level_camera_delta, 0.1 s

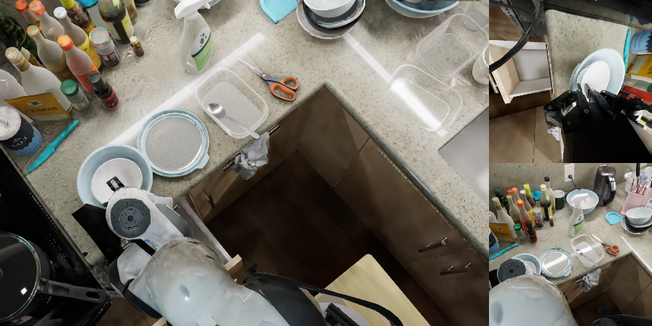R -282 1179 248, -24 93 29, -57 -38 73, 15. Camera 1258, 0 96 28, 100 0 0

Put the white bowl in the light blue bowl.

R498503503500500499501
